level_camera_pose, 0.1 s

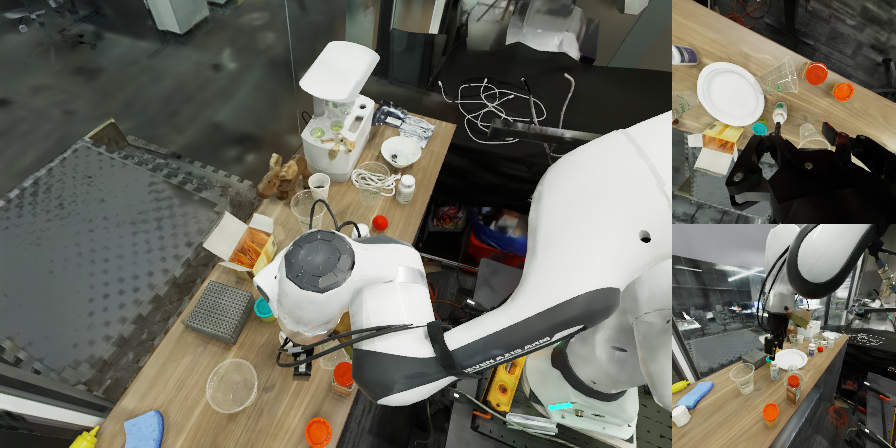R -61 651 193, -12 99 5, -2 5 -100, 69. Camera 835, 0 82 57, 100 0 0
R485663298488599505498505400069

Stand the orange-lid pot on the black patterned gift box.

R489663287479598501510503401070
